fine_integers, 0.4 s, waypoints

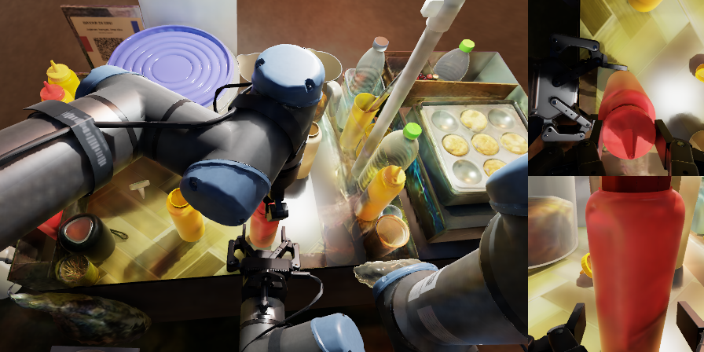R 311 -12 71, 95 0 -32, -1 -100 0, 77. L 320 -13 190, 0 0 -100, 98 19 0, 46. Camera 56 24 743, 50 -4 -87, 2 -100 6
31085,-1191,7100,25484,-86,18338,7738,31979,-1298,18978,-20025,-24169,-11,4569

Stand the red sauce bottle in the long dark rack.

32509,-1258,6642,25434,-46,18284,7184,31988,-1259,18988,-20022,-24198,-21,588
